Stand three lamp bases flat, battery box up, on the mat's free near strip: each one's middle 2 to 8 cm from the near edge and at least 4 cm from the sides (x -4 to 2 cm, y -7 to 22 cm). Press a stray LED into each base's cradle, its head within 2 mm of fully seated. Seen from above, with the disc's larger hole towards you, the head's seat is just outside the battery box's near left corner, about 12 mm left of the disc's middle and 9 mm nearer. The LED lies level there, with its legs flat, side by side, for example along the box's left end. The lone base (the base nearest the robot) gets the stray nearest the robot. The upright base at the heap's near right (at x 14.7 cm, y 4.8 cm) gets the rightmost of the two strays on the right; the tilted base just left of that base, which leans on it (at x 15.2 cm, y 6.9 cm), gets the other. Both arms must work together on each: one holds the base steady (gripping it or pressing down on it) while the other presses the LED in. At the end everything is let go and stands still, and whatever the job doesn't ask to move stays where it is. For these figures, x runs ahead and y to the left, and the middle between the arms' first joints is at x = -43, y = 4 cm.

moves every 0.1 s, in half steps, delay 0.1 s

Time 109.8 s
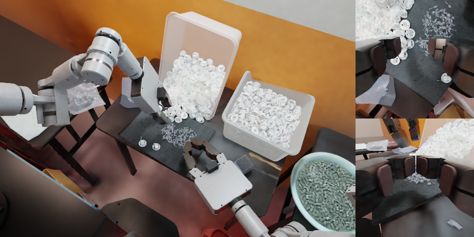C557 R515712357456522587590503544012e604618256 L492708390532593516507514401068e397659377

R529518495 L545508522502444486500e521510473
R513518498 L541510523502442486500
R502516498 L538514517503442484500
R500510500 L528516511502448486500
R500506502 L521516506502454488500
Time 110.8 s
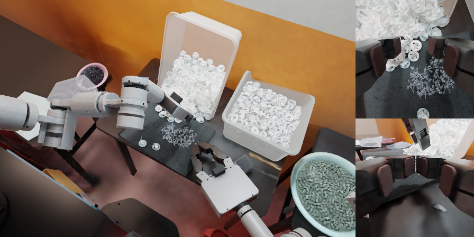C557 R519718356457523587590502544012e605620255 L506716396529587540570509429068e405665363

L498508500
L500504500
hold
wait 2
L498502500500500500460
L498502500500500500460
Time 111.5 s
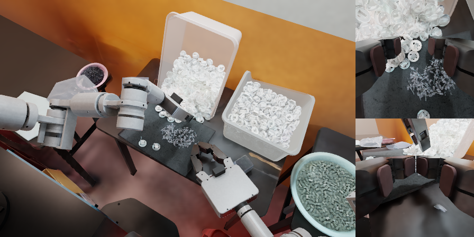C557 R519718356457523587590502544012e605620255 L506717397529587540570509429034e405665363

L500504500500500500480
L498506498500500500485
L499508496
L498508498
L498510498
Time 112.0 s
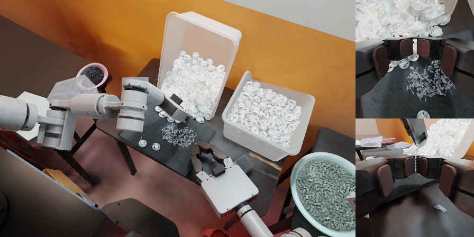C557 R519718356457523587590502544012e605620255 L506718396529587540570509429013e404666363

L497512495
L496518497
L498524500
L498524500500500500505
L500522500e493518484
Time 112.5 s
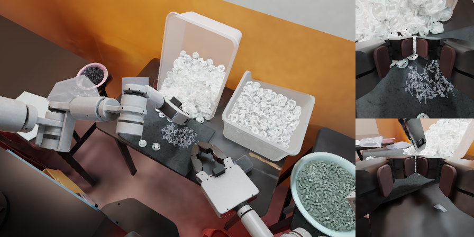C557 R519717356457523587590502544012e605620255 L505722396530587540570509429012e403668362

L500518500e497516483
L498516498
L498510498
L498506500
L501504492498500498500
